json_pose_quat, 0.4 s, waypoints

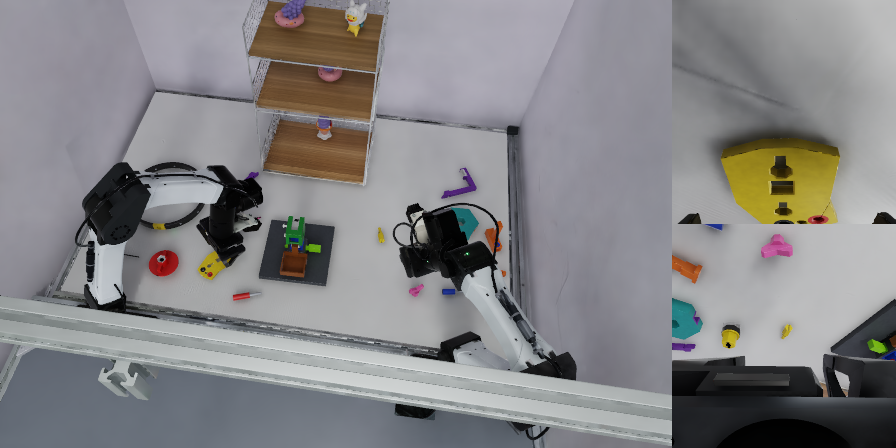R 211 -280 175, 50 29 -82, -50 87 0, 69. L 217 197 38, -17 16 -97, -69 -72 0, 77. Camera -390 -180 1202, 53 7 -84, 15 -99 1
{"right": {"position": [0.211, -0.280, 0.175], "rotation": [0.290, -0.245, 0.922, 0.078], "gripper": 0.069}, "left": {"position": [0.217, 0.197, 0.038], "rotation": [0.045, -0.921, 0.371, 0.111], "gripper": 0.077}}

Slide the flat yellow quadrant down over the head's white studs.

{"right": {"gripper": 0.070}, "left": {"position": [0.209, 0.207, 0.019], "rotation": [0.045, -0.924, 0.360, 0.120], "gripper": 0.078}}
